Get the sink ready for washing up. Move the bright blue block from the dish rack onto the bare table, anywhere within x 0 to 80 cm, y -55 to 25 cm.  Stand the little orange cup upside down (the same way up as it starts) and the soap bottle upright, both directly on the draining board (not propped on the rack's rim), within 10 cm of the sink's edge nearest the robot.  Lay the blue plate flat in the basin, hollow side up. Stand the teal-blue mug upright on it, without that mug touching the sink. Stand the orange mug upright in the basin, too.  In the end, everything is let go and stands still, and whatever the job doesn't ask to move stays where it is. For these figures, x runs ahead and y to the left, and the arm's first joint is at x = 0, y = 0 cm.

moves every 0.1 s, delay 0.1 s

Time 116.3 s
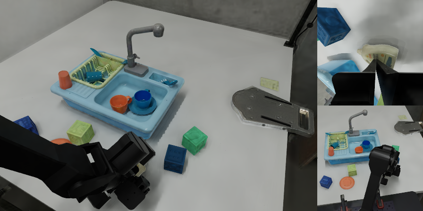C548 R481636317521584550430548448000

R496502495498500501500
R495502495
R497501497
R497501497498500500500
R496502496
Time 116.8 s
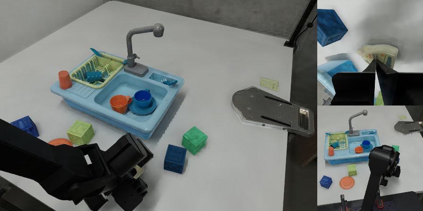C548 R479636315520585548429547447000

R496502495
R496502495498500501500
R496501495
R497501496
R498501498
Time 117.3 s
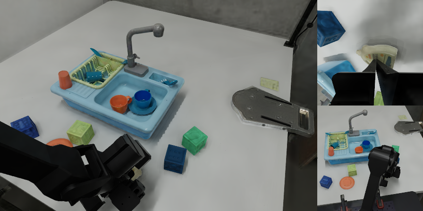C548 R478636313520587546429545446000

R499502499
R499502499
R499501499
R500500500
hold
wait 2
